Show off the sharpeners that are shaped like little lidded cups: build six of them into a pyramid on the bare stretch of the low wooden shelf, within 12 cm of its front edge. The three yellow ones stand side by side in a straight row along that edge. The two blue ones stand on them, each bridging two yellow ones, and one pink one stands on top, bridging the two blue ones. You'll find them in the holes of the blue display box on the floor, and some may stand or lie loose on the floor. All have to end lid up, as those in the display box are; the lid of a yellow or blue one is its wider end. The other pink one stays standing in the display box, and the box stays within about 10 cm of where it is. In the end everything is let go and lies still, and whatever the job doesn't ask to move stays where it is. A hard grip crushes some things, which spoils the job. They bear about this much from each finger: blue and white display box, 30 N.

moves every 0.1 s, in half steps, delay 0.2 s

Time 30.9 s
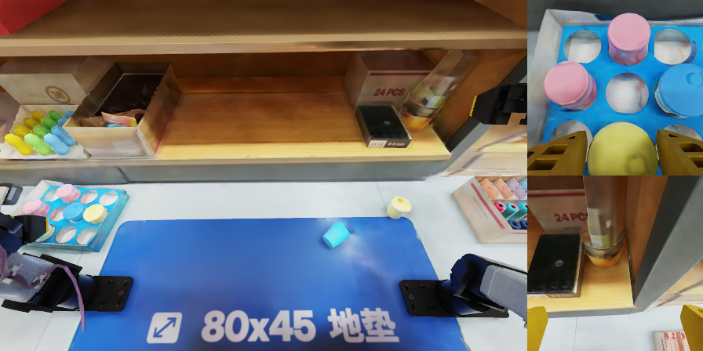C553 R612567336504554584600499496093 L359624308499577564600503498046

L591412510499502490490
L615438517497502486490
L611456516496498482490
L585470510494492481490
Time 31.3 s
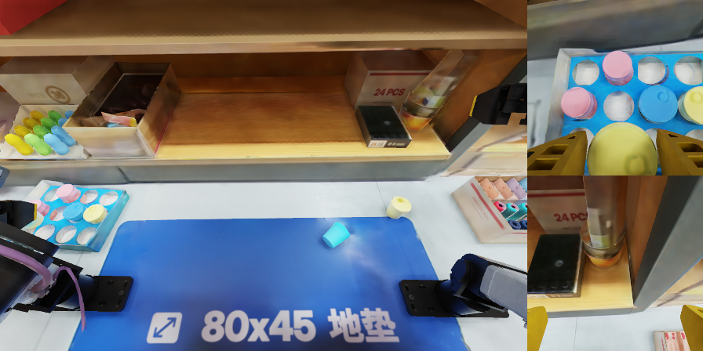C553 R612567336504554584600499496093 L366609311498575566599509493046

L571472515494486483490
L564470520495484486490
L552470523497482490490
L539464530501476494490
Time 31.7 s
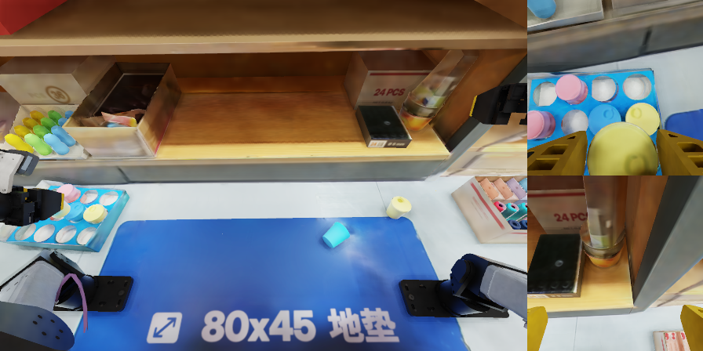C553 R612567336504554584600499496093 L383605314507576565599504485046

L535456539504472498490
L540446550510474499490
L514446545514468501490
L514448547516464499490
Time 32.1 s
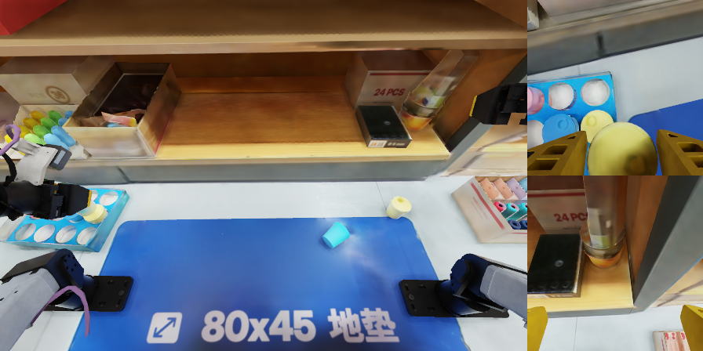C553 R612567336504554584600499496093 L398605316515580558598498478046

L527452551514466499490
L553452553516476499490
L541450552518474498490
L539448554520470496490
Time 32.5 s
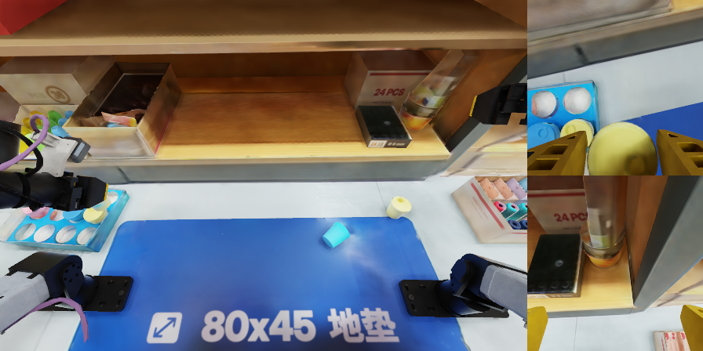C553 R612567336504554584600499496093 L405604317513581557598498480046

L547446555523470494490
L569446555523476492490
L558450551523478490490
L560450552523476490490
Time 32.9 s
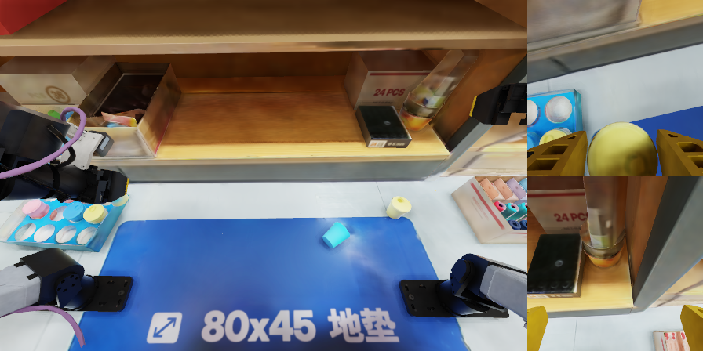C553 R612567336504554584600499496093 L416602320511583555598501479046

L568450550523478488490
L586448550521484488490
L570450547521484486490
L570454547521484488490
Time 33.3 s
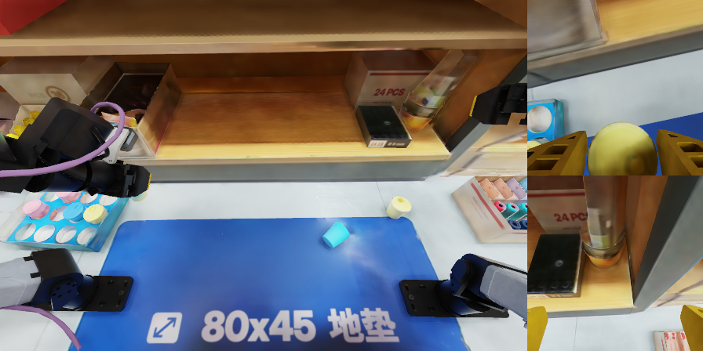C553 R612567336504554584600499496093 L427602323509583555598502480046

L576452545521484488490
L594452547519486488490
L578456543519486488490
L576456543519488486490
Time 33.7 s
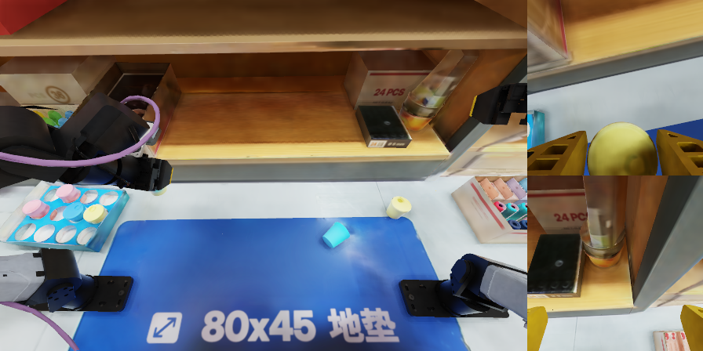C553 R612567336504554584600499496093 L438601326509583556598503480046

L581456542519488488490
L594456545517490488490
L583460540517490488490
L579460539517490490490
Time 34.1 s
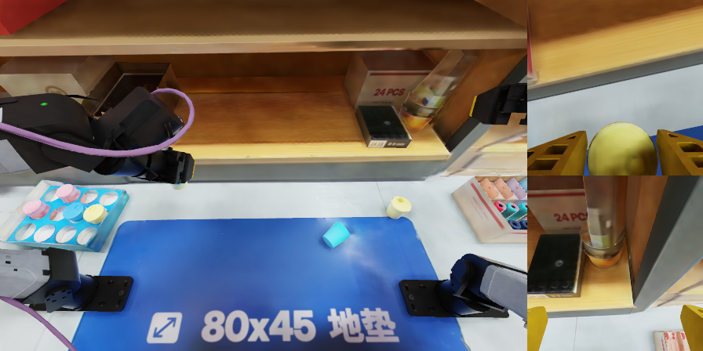C553 R612567336504554584600499496093 L450599329510582556598502480046

L583460540517490490490
L597460541515490491490
L577468533513490493490
L573472533513490493490
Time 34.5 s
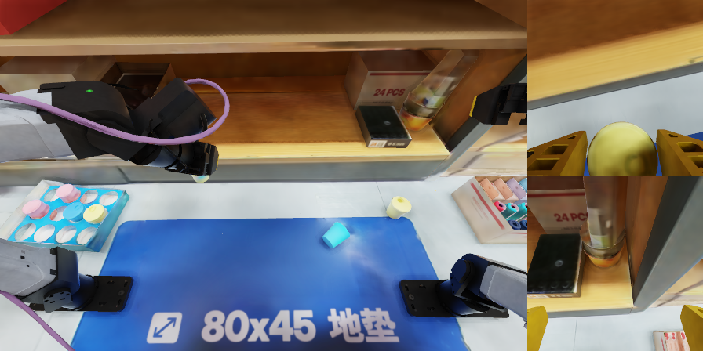C553 R612567336504554584600499496093 L463597332512581557598500480046

L571474531512492495490
L585474534512492497490
L562480526510492499490
L554482523510492501490
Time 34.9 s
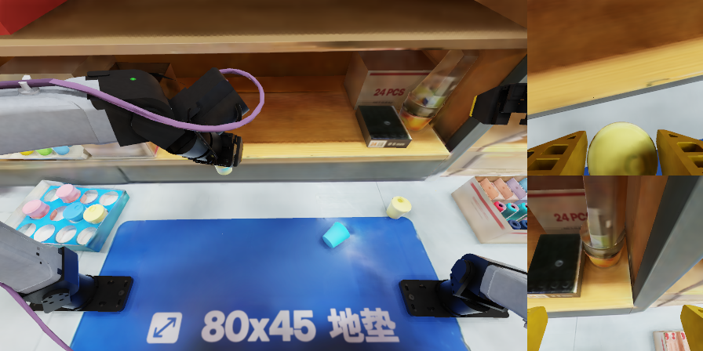C553 R612567336504554584600499496093 L476595336515580558598497479046

L544484520508490503490
L550482523510490501490
L543488518508492501490
L531492515508492503490
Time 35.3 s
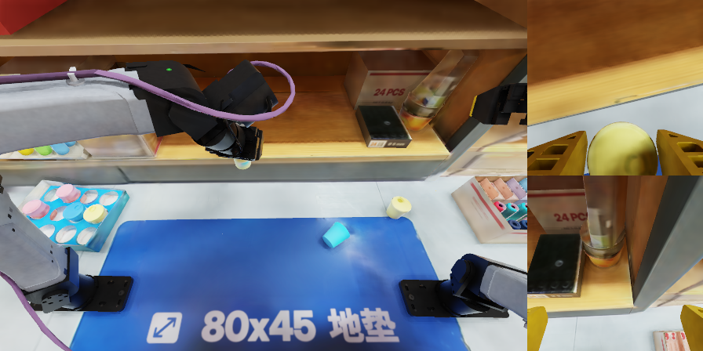C553 R612567336504554584600499496093 L486593339516579559597496478046

L525490516508492503490
L525490516508490503490
L521492514508490503490
L519494512508492503490
